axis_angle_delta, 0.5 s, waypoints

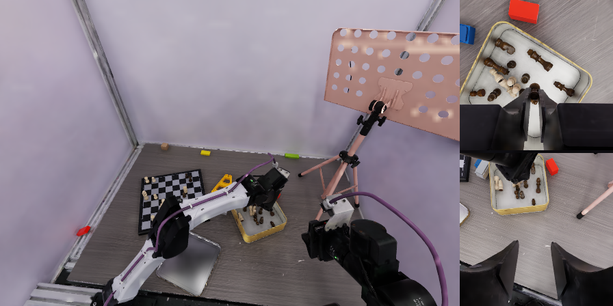R 183 -239 266, 80 29 -52, 34 -94 0, 45. L 369 -145 110, 53 -35 -77, -53 -85 1, 11. Camera -89 -22 828, 71 5 -71, 9 -100 3

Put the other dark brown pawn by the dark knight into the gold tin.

right position: 0.0 0.0 0.0; rotation: -0.66 0.74 -0.13 0.8; gripper: 4.5
left position: -0.4 -0.4 -4.3; rotation: 0.61 0.26 -0.75 1.8; gripper: 0.0
